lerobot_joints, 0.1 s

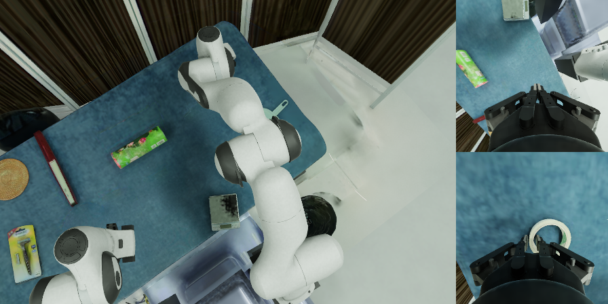R joints -7 51 -4 -79 4 130 33, 719 -371 25, -1 1 -100, -100 0 1, 20. L joints -8 -46 -10 -163 -8 118 57, 286 162 254, 0 0 -100, -92 39 0, 1. Camera 133 -114 1313, 23 -13 -97, -49 -87 0
{"right_j1.pos": -6.8, "right_j2.pos": 51.3, "right_j3.pos": -3.8, "right_j4.pos": -79.4, "right_j5.pos": 4.1, "right_j6.pos": 130.1, "right_j7.pos": 33.1, "right_grip.pos": 24, "left_j1.pos": -7.8, "left_j2.pos": -45.7, "left_j3.pos": -9.6, "left_j4.pos": -163.2, "left_j5.pos": -7.7, "left_j6.pos": 117.6, "left_j7.pos": 57.1, "left_grip.pos": 1}

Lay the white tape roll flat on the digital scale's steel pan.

{"right_j1.pos": -6.6, "right_j2.pos": 51.4, "right_j3.pos": -4.1, "right_j4.pos": -79.3, "right_j5.pos": 4.0, "right_j6.pos": 130.3, "right_j7.pos": 33.2, "right_grip.pos": 0, "left_j1.pos": -7.8, "left_j2.pos": -45.7, "left_j3.pos": -9.6, "left_j4.pos": -163.2, "left_j5.pos": -7.7, "left_j6.pos": 117.6, "left_j7.pos": 57.1, "left_grip.pos": 0}
